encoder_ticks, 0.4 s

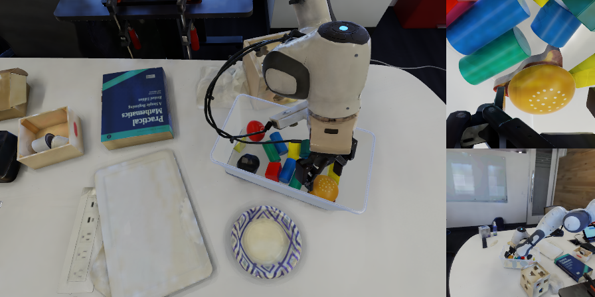R joints 32 79 1 -64 -15 165 17, 675 441 42, 34 16 -93, -45 89 -1, 80. Camera 868 215 598, -45 -2 -89, 0 100 -2
2409,2942,2059,1317,1877,3925,2246,80

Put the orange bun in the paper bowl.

2399,3012,2075,1423,1886,3896,2225,80
